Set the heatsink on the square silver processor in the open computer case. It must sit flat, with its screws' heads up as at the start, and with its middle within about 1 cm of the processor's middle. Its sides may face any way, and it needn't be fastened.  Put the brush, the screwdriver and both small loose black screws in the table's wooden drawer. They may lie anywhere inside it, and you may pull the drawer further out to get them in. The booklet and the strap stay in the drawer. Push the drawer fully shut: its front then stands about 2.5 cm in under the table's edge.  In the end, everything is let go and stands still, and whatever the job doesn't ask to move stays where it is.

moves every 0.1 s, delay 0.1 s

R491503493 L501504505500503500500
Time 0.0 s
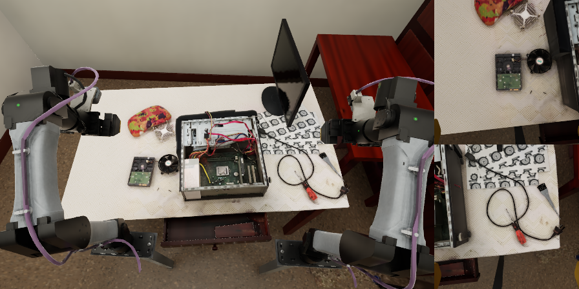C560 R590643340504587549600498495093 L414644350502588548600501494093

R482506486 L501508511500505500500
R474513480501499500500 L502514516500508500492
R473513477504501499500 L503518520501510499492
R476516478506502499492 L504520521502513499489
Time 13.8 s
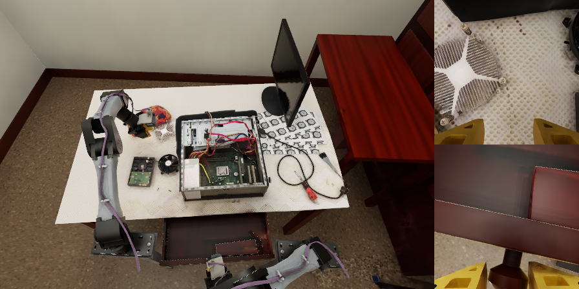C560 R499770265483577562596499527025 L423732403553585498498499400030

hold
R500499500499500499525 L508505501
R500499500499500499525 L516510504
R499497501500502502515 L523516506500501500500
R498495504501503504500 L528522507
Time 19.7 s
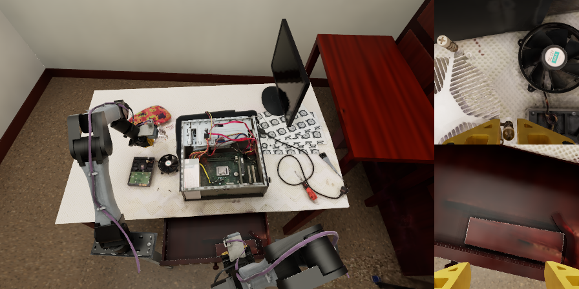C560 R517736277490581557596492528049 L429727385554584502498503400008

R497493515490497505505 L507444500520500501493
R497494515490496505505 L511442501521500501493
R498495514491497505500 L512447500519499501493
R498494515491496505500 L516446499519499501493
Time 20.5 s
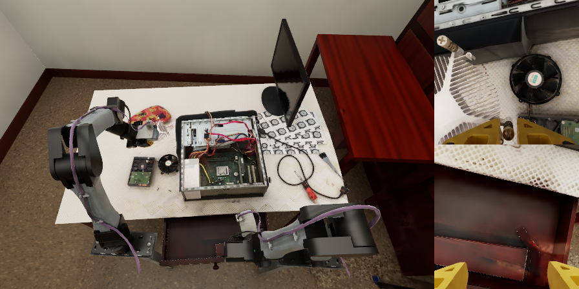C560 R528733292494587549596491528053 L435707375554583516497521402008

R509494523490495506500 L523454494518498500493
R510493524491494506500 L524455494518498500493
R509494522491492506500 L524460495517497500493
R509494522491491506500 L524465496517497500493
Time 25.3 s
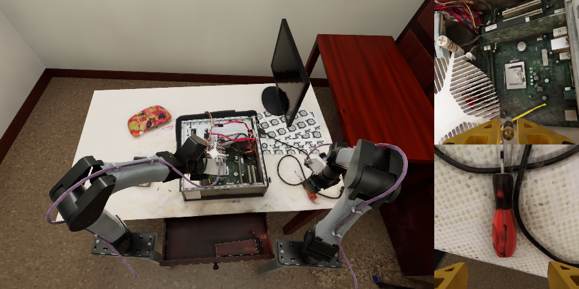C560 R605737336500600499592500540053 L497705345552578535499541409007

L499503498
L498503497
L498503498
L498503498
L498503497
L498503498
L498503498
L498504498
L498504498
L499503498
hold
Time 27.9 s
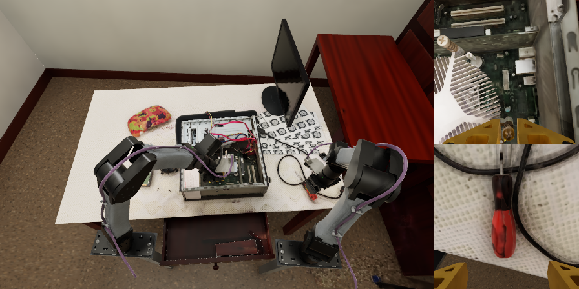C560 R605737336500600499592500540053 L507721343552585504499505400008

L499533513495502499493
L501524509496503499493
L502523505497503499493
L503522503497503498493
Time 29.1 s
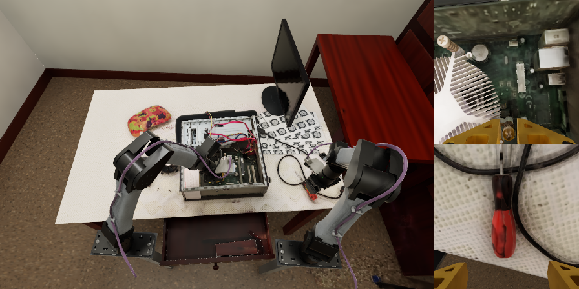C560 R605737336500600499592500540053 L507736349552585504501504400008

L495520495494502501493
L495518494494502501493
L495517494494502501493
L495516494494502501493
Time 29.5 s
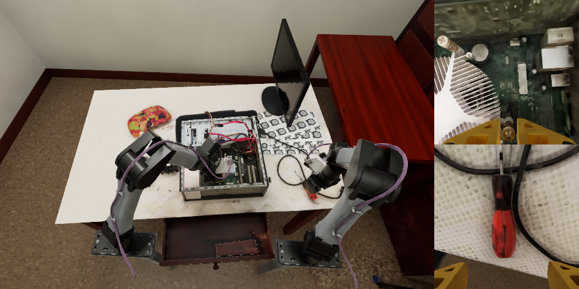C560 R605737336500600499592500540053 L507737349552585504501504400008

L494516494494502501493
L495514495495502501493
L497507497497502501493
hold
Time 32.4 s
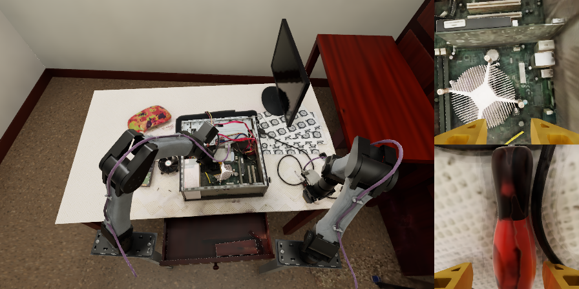C560 R605752331500600499592500538045 L504719351551586499500499400027

R501502499500499500488 L476479493
R500501499500499500488 L477485491
R499500500500499500488 L479491489
R499500499500500500488 L480495487497501501500
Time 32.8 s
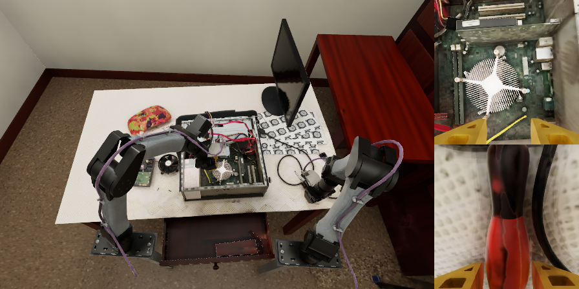C560 R605752330500600500592500539029 L500712353553585501500501400027

R500500500500500500488 L482496488497501501500
R500500500500500500488 L483495488
R500500500500500500494 L484494490
R499500500500500500494 L484494489
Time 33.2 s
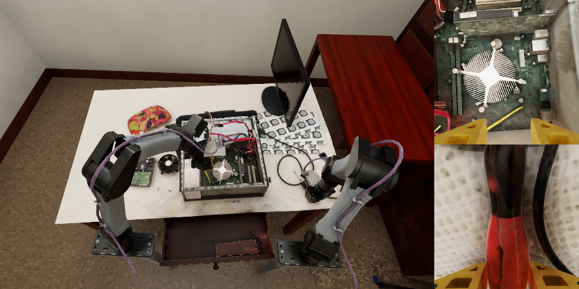C560 R605752330500600500592500539024 L497711352552585500500500400027

R500500500500500500494 L486495490
R500500500500500500504 L489497490
L491498490
L492499490
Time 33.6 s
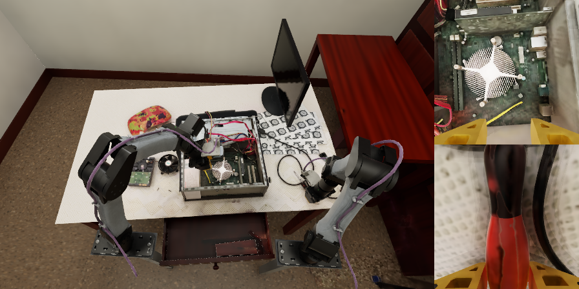C560 R605752330500600500592500539025 L495710352553585500499500400027

L492499491
L492499491
L494498493
L496499496
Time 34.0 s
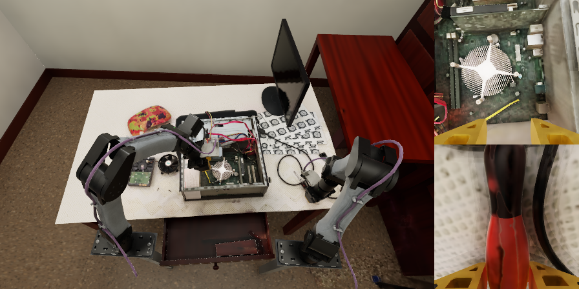C560 R605752330500600500592500539025 L494710351552585499499499400027

L498500498
L499501499
hold
hold
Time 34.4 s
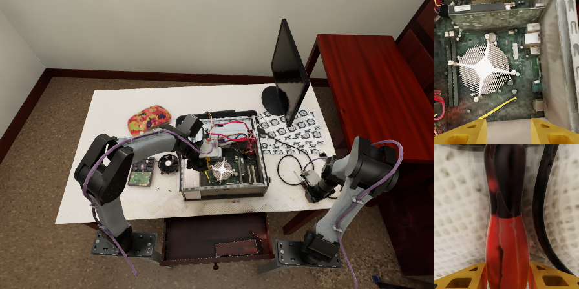C560 R605752330500600500592500539025 L493709350552585498499499400027

hold
R495488498500496500500 L493499499500498501500
R490476496500492500500 L486497497500496502500
R482464493500488500500 L482496497500494503500
R478454495500485500500 L483496498500493503500
R475451496500483500500 L483498500500493504500
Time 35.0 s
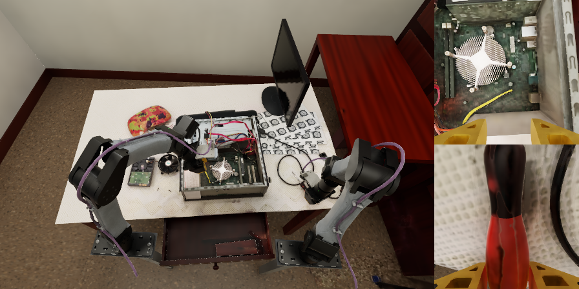C560 R602747329500600500589500545025 L489708348552585499501498400027

R481466493498488501500 L487502501499493504500
R478469487497489501500 L485503501499492505500
R474468484496488501500 L484504500499490506500
R469461484497485501500 L481503499499489507500
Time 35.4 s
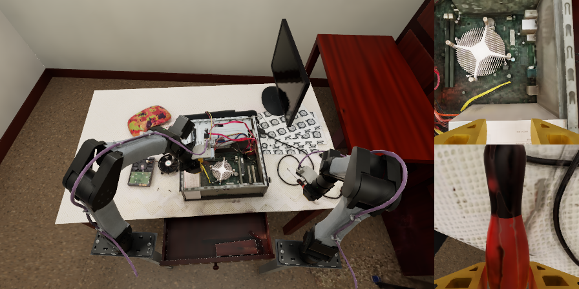C560 R597737329501600502583498556025 L486708347551586500506497400027

R477465490498488501500 L484502501499490506500
R477467487497489501500 L483503502499489506500
R474466484496489501500 L482505502499488507500
R469460486497486501500 L479506500499487507500
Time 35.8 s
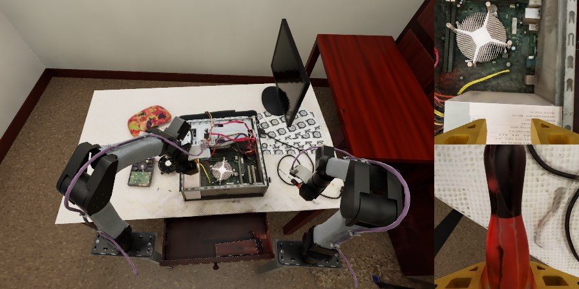C560 R589728326501600501575499566025 L482708346547588502513496401027

R476464490499489500500 L483504502499489506500
R475465490499489500500 L481504502499487507500
R472465490499488500500 L478505502499486508500
R475467493500490500500 L479505501499487508500
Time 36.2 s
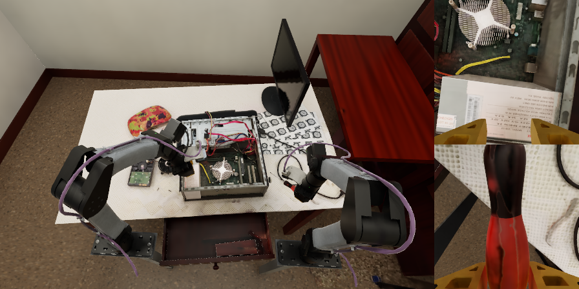C560 R581720323500600500564500577025 L477709345543590505522495403027

R473470492500490500500 L475506500499485508500
R469473489500490500500 L473507500499483509500
R462480485500487500500 L469509498498481510495
R461485484501488500500 L468508500498480511495
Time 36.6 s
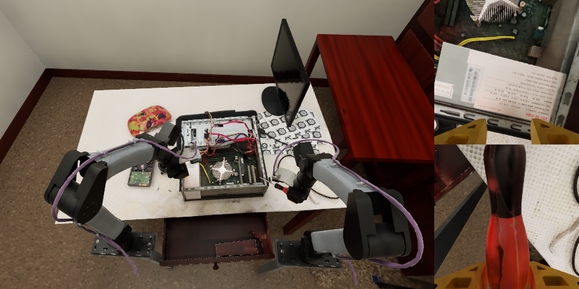C560 R571715320501600499550501586025 L470710344538592508534494406026

R463495484501490501500 L468509500498480511500
R466505482501491500500 L467510499498480511500
R469515480501493500500 L466512498497481511500
R469520484502494501500 L466512498497481510500
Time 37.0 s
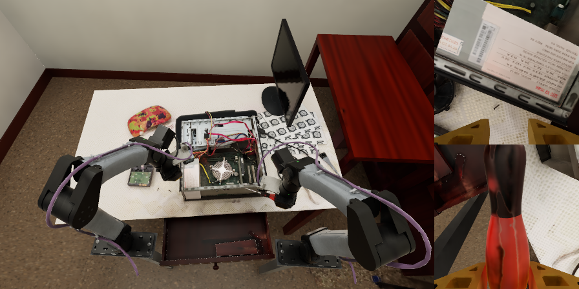C560 R560715315501600498536501593025 L463712343530595510547495412023

R470524490503496502500 L467513499498482510500
R470527493504497502500 L468514499498482510500
R470530494504497503500 L469514501498483510500
R469530495504497503500 L470515503499484509500
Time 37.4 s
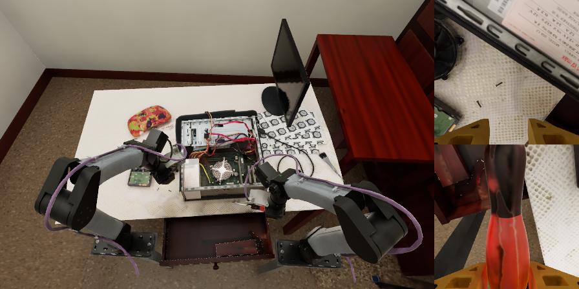C560 R551725307503600496523503597025 L453717340521597510562495422023

R468531497505497504500 L471517504499485509500
R466531497505497505500 L472521503498486509500
R466531497505497505500 L475523506499487508500
R466531496505497505500 L476527506498488508500
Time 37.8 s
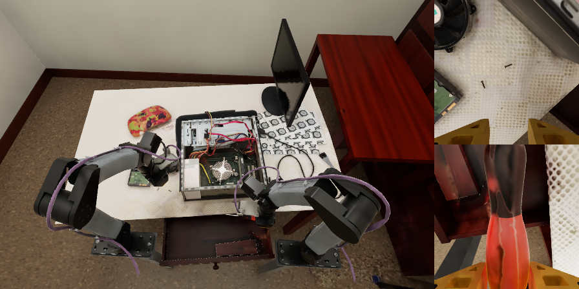C560 R544736303505600496514503599025 L445720339515599509572495431023

R467532497504497505500 L477530506498489507500
R469533497504497505500 L478530506498489507500
R471536499504497505500 L480531507499489507500
R471535501504496506500 L482531508499490507500
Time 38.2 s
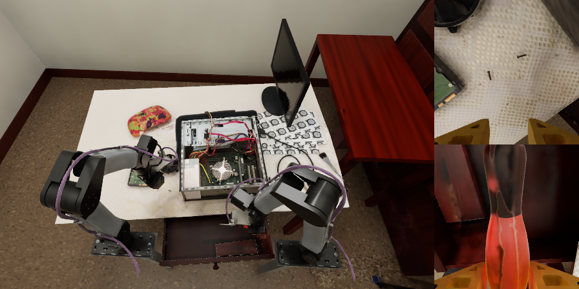C560 R538748299506600496506504600025 L440728339511599506578495438023

R473523505505498507500 L486524508500492506500
R473519509505498508500 L488521507501493506500
R474517510505498508500 L490519506501494505500
R478520508504498506500 L490520505500494505500
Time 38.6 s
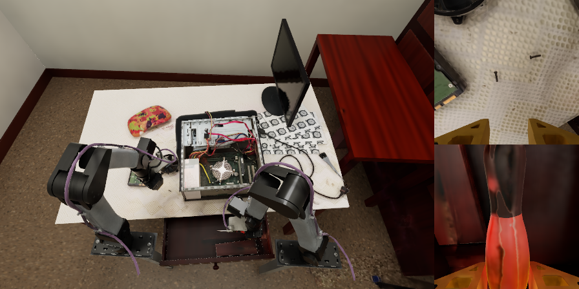C560 R536758297505600497502503600025 L437733340509599505582496442023

R482517506503497505500 L490519504500495505500
R482514506503497505500 L491517503500495506500
R482510508503497505500 L492515503500495506500
R483509507502497505500 L492515503499495506500
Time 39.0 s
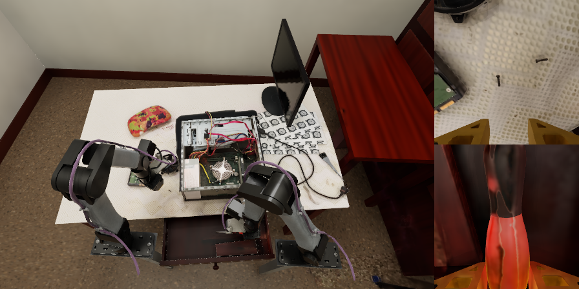C560 R535764297504600498500502600025 L436736340509600505583496444023

R486508506502497504500 L493515502499496505500
R487508505502497503500 L493515502499496505500
R488508504501497503500 L493514502500496505500
R488507505502497503500 L493513502500496505500
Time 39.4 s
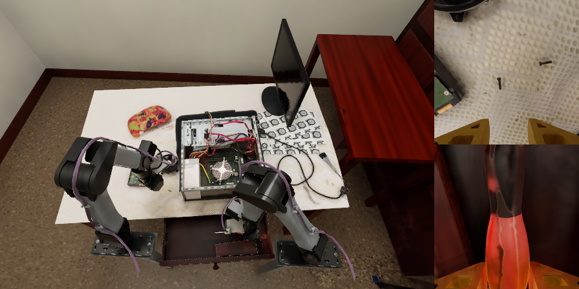C560 R534767298503600499499502600025 L436739340508600505584496446023

R488504504502497503500 L493511501499497505500
R488502504501498503500 L493510501499497505500
R488500504501498503500 L492510501499497505500
R489500504501498502500 L493509501499497505500
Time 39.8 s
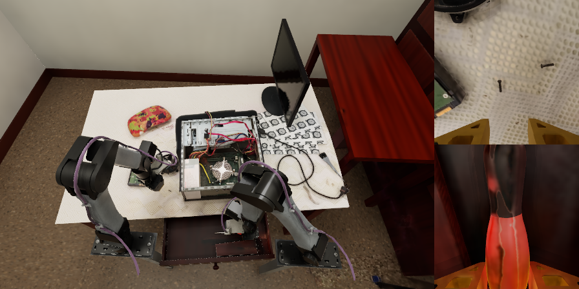C560 R533768298502600499498501600025 L436739340508600505584496446023

R490500503 L493509501499497505500
R490500503 L494506502500498504500
R493500501 L496503503501498503500
R497500500 L498501504
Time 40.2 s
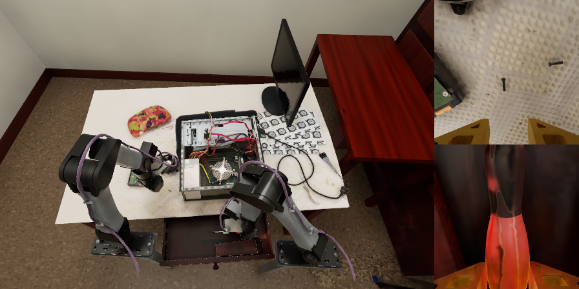C560 R531768299501600500497500600025 L435742340505600504585498448023

L499500502
hold
hold
hold
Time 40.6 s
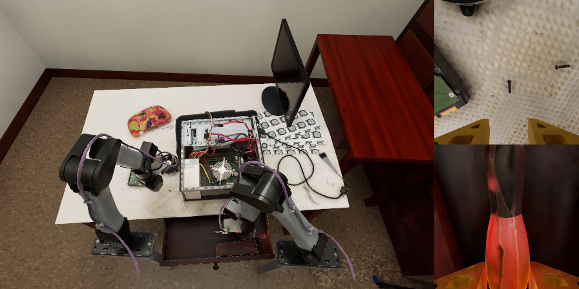C560 R531768299500600500496500600025 L434742341503600505586500449023

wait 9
R501500499500500500515 L501508501
R501499499500500500515 L501517502500499500500
R500499499500500500510 L502524502
R501498499 L502527503501498500500
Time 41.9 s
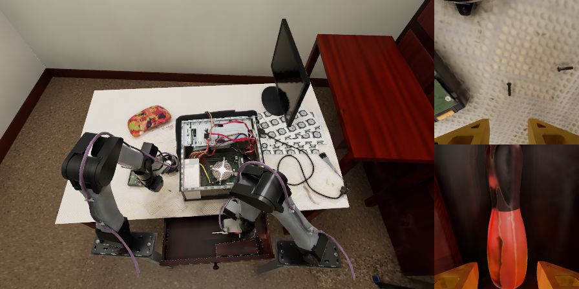C560 R531768299501600500496500600038 L434745340503600504586499449023

R500490499 L502521505502498500500
R501481499 L502516506503498500500
R500466500 L502509505
R497456501 L502505504
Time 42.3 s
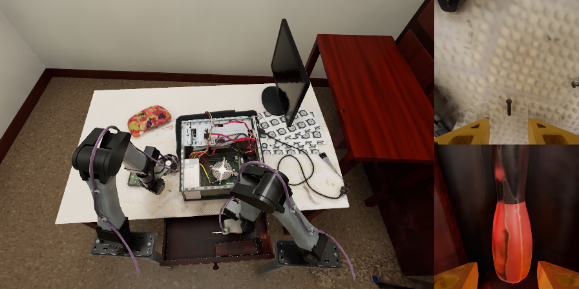C560 R532766299502600499496501600038 L434751341503600503587499451023

R498462501 L502503502
R503468498 L501504500
R509473495 L501504499
R509474494 L500503498
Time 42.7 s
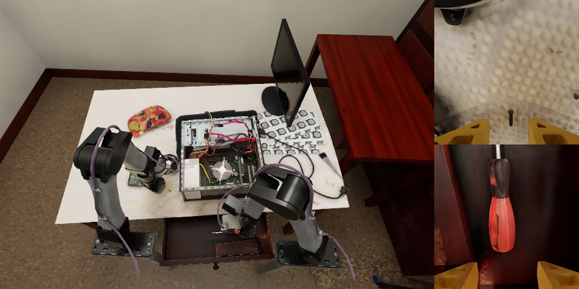C560 R529756300499600501496499600038 L435752342503600505587500451023

R505476497 L500502498
R505482497 L499501498
R505485497 L499502497
R503486498 L499502497
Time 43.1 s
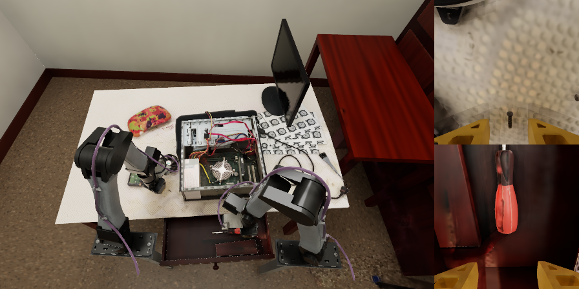C560 R530750300501600500496500600038 L435752342503600505587500451023

R501485499 L499502497
R500484500 L499502497
R499486500 L499502497
R499489501 L500503497
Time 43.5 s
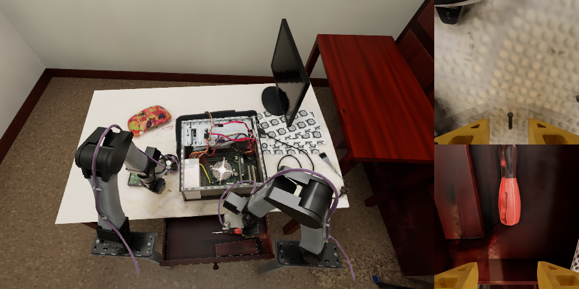C560 R531747299502600499496501600038 L435753342503600505587500451023

R498491501 L500503497
R498493501 L500503498
R497493502 L500503498
R496493502502500503500 L500502499499500500495
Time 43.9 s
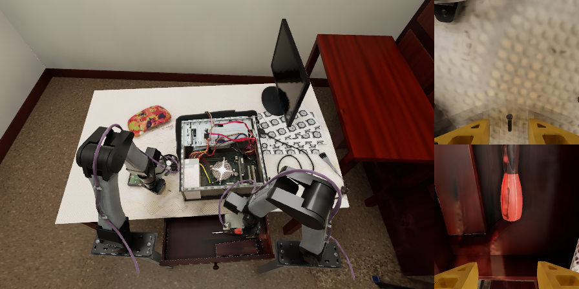C560 R532747299503600499496502600038 L435753341503600505587500451023

R496493502502500503500 L500501499500500500495
R497494502 L500501499500500500494
R500497500 L500500500500500500494
R502500499 L500500499500500500494
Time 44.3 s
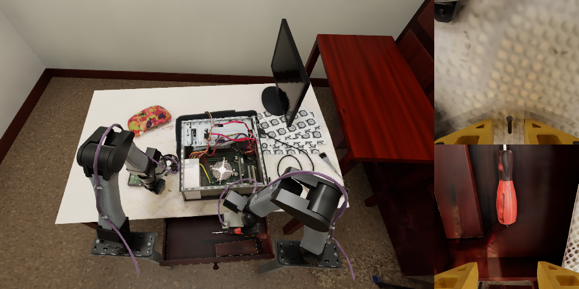C560 R530745300500600501496499600038 L435754341503600505587500451016

R503501498 L500500499500500500495
L500500499500500500495
L500500499500500500495
L500500500500500500495
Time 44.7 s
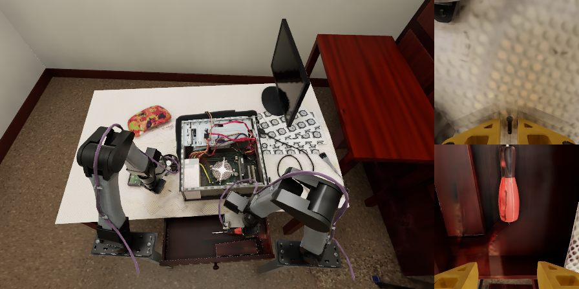C560 R531745299501600500496500600038 L435754341503600505587500451006

hold
hold
hold
hold
L500500500500500500507
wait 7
R507493504500502500500 L499490499
R515487507 L499480499
R528486510499505500500 L499466497500499499500
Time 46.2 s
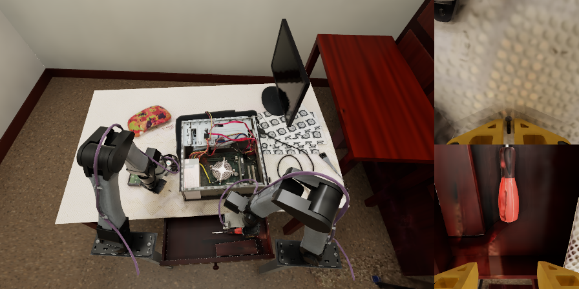C560 R531744299500600501496499600038 L435754341503600505587500451003

R540490512498506499500 L500453496
R535496506497504497500 L500461496
R534498503497502497500 L503463488498497500500
R532498505497501498500 L506463480496496500500
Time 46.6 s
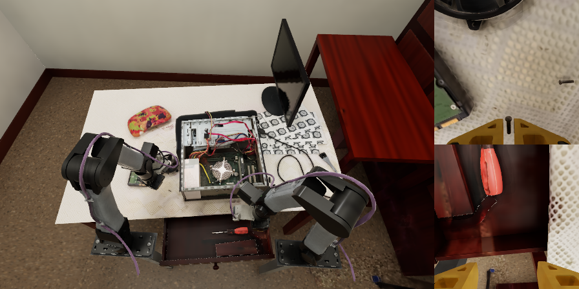C560 R540740304499600502505499600038 L435743343504600509588501452003

R530498506498502499500 L506465481497496500500
R533498507497502499500 L509462480499494499500
R535498507497502499500 L511464476498492500500
R529499505497501499500 L509473476497493500500
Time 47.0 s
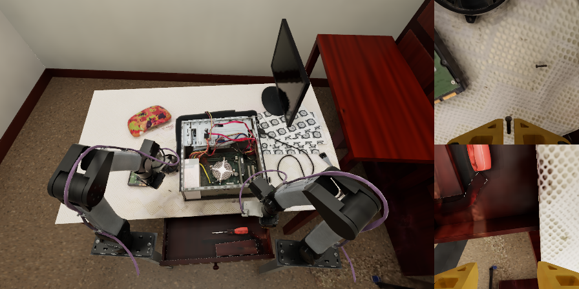C560 R549739307499600502510499599038 L438732339504599510589501455003

R531499504497501499500 L510475476498492500500
R534499505497501499500 L511477474498491500500
R542498508497504499500 L515479470499491500500
R543497509497503500500 L517480470500491500500
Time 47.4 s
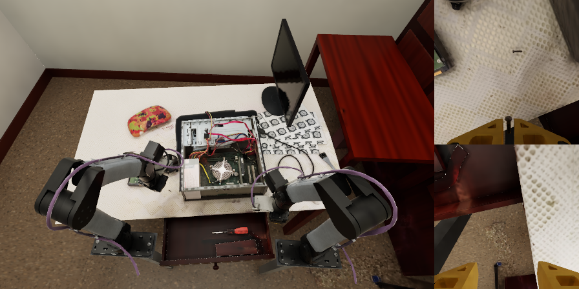C560 R558739310500600501516499599038 L443726334504599510591500459003

R542497510496502500500 L515488468500490500500
R541497512497502500500 L514494468500489501500
R538496517497502500500 L513500469500489501500
R537496521498503501500 L513503471501489500500
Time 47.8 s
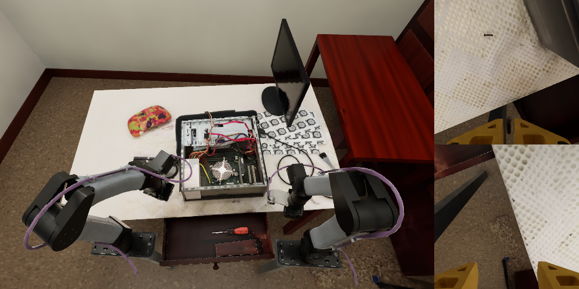C560 R574737314500600501528499596038 L451723323504599511593500462003

R537498521497504501500 L512506474502490500500
R537499519496506501500 L513507477503491499500
R535500520495507501500 L515509481504491498500
R535500521496508501500 L517510484505491497500
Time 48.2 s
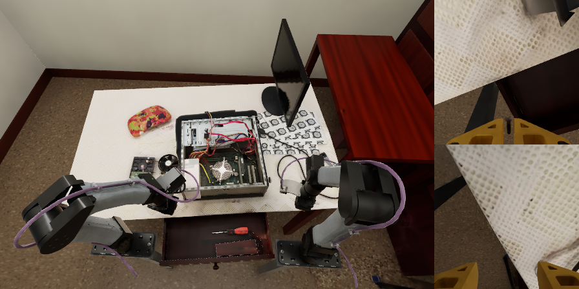C560 R586736323501600502537498593038 L454726312501600509594502466003

R535500521496509501500 L518513485505492497500
R535500521496510501500 L517516484504492498500
R533501521495511502500 L517517484504492498500
R533502522495512502500 L518517484504492497500
